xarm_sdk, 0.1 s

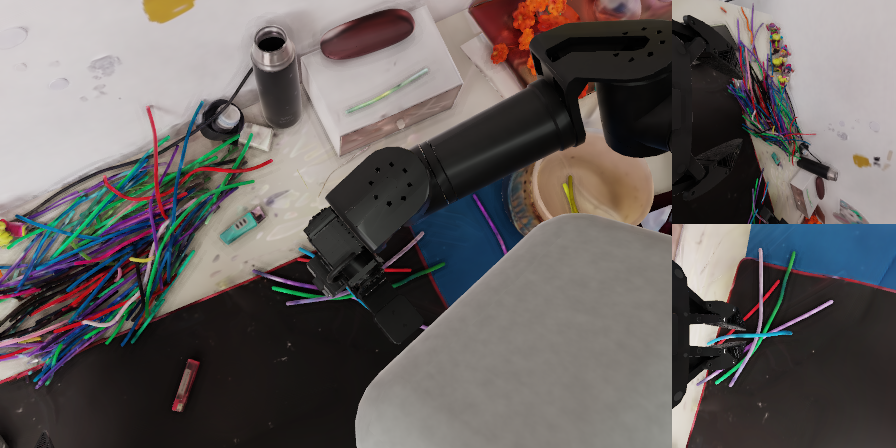R 282 3 27, 1 1 -100, -24 97 0, 18. L 266 444 216, 74 -31 -60, -37 -93 1, 92. Camera 160 70 905, 23 -11 -97, -44 -90 0
right.set_servo_cartesian([281.6, 2.7, 26.9, 179.8, 0.4, -166.0])
right.set_gripper_position(166)
left.set_servo_cartesian([266.5, 444.5, 215.9, 179.0, -53.3, -21.1])
left.set_gripper_position(850)

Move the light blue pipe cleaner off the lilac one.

right.set_servo_cartesian([280.2, 1.8, 20.1, 179.8, 0.4, -165.8])
right.set_gripper_position(169)
